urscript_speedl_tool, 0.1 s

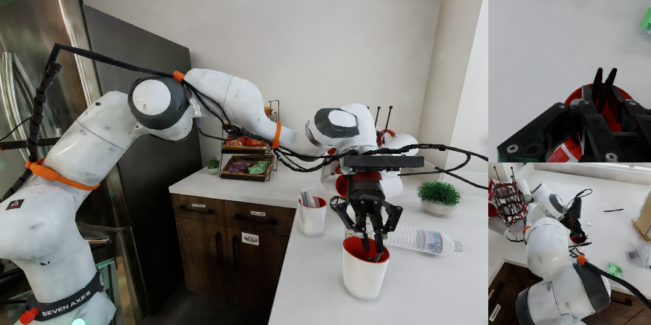R 256 296 356, -12 78 -61, -98 0 19, 23. Camera 426, -1 27 96, 100 5 0

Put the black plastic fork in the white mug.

speedl(in_tool([0.004, 0.001, -0.003, 0.00, 0.00, 0.00]), a=5)
rq_move(186)
